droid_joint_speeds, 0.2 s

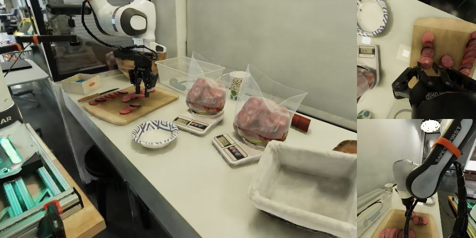R joints 17 24 -6 -127 3 142 -5, 490 96 67, -18 -3 -98, -23 97 1, 47. Camera 1 -667 416, 59 66 -47, 73 -68 -3

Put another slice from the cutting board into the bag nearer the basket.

[-0.12, -0.15, -0.09, 0.02, -0.04, -0.16, -0.18, 0.93]
